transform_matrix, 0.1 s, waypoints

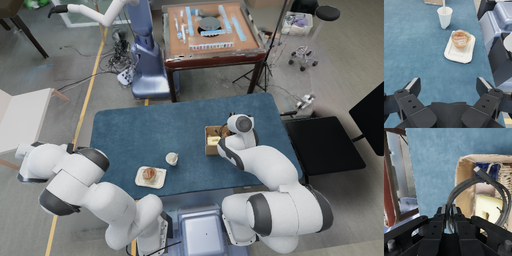R 467 -266 265, 53 -6 -85, -84 9 -53, 8. L 340 527 221, 1 -71 -71, -100 -2 1, 85. Camera -101 -3 1233, 50 -3 -86, -11 -99 -3
right matrix: -0.111 -0.842 0.528 0.467 -0.994 0.091 -0.063 -0.266 0.005 -0.532 -0.847 0.265; gripper: 0.008
left matrix: 0.025 -1.000 0.011 0.340 -0.705 -0.025 -0.709 0.527 0.709 0.010 -0.705 0.221; gripper: 0.085

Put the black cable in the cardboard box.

right matrix: -0.119 -0.848 0.517 0.469 -0.993 0.100 -0.065 -0.265 0.003 -0.521 -0.853 0.224; gripper: 0.000
left matrix: 0.019 -1.000 0.010 0.340 -0.707 -0.021 -0.707 0.528 0.707 0.006 -0.707 0.221
